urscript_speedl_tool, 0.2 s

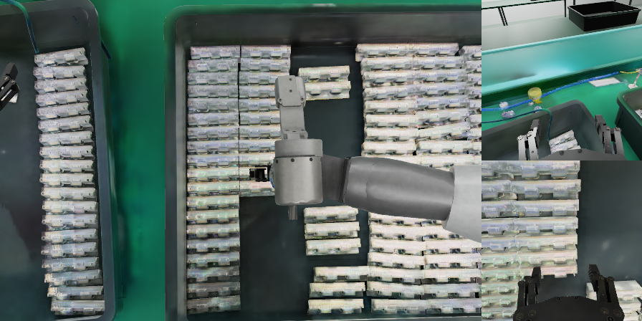R 66 960 179, -1 98 18, 100 1 4, 64. L -331 721 273, 21 29 93, 98 -1 -22, 72. Camera 1046, 0 98 20, 100 0 0

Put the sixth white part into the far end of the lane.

speedl(in_tool([-0.039, -0.027, -0.005, 0.01, -0.01, 0.00]), a=5) # right
rq_move(31) # right
speedl(in_tool([0.000, 0.000, 0.000, 0.00, 0.00, 0.00]), a=5) # left
rq_move(0) # left
